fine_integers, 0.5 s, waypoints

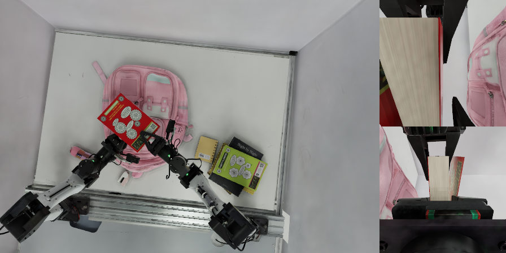R 348 55 212, 54 84 -2, 2 1 100, 28. L 352 123 202, 80 -60 3, 3 -2 -100, 33. Camera 357 -126 1174, 4 1 -100, 10 -99 -1
34825,5480,21232,5772,19138,18920,2838,35216,12267,20170,-8091,16375,-16908,3259

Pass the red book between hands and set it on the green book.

34522,4465,22209,5532,19111,18866,0,28912,17065,20226,-8175,16415,-16842,7957
